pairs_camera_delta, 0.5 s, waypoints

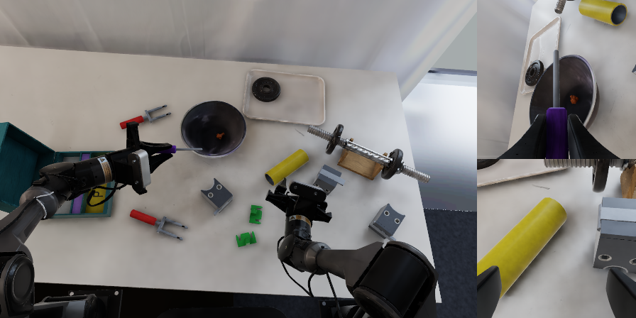R 160 79 847, 18 -51 84, 94 35 1, 81. L -169 -17 747, 74 -26 62, 0 92 39, 16. Camera 867, 5 -42 -91

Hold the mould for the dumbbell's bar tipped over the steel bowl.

R: position x=+55 y=+22 z=+1 rotation rx=-0.1 ry=+12.2 rz=+6.9 grip=+1 | L: position x=+0 y=+0 z=+0 rotation rx=+0.1 ry=+0.0 rz=+0.1 grip=-16
